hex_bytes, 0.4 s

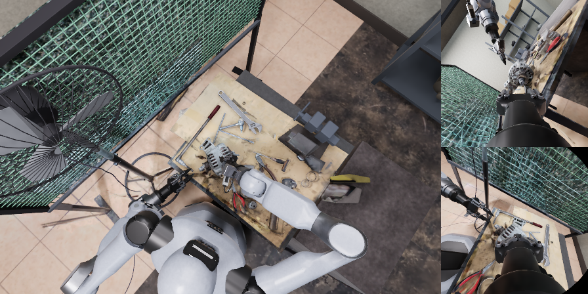R -3 1278 243, -41 77 49, 39 -34 86, 0. L -142 1368 187, 77 12 62, 25 84 -48, 40. Camera 1454, 0 98 22, 100 0 0

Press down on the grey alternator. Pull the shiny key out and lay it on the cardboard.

800800800800800800FFF8338818397FF81C86F8D1
